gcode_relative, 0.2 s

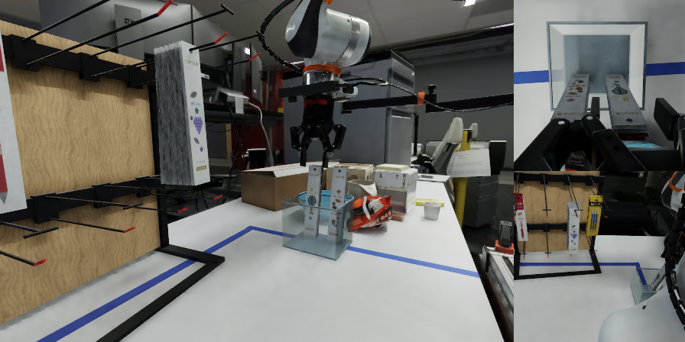R 424 -222 195, 1 18 -98, 100 -7 0, 53. Camera 191 398 267, 54 -83 -13, -84 -54 -2

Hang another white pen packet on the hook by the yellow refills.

G91 G1 X0.0 Y-0.8 Z-1.8 A0.0 B0.0 C0.0 S52.7
